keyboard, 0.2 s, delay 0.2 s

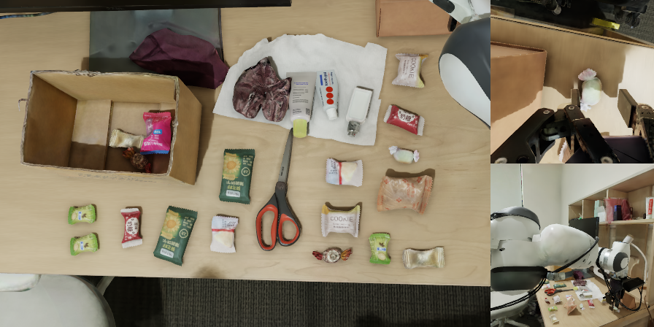R 223 847 306, -2 100 -3, 16 -2 -99, 44. Camera 868, -15 97 17, 99 15 0

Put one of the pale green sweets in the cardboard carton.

-
